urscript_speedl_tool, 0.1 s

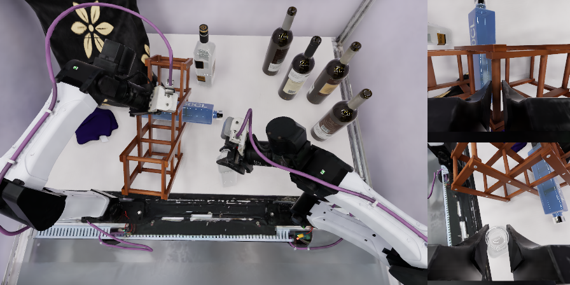R 22 586 168, -88 42 20, 24 4 97, 29. L -158 611 315, 60 80 10, -12 21 -97, 12. Camera 830, 0 94 33, 100 0 0

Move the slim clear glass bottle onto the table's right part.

speedl(in_tool([0.110, 0.193, -0.094, -0.80, 0.09, 0.29]), a=5) # right
rq_move(255) # right
speedl(in_tool([0.000, 0.000, 0.000, 0.00, 0.00, 0.00]), a=5) # left
rq_move(255) # left
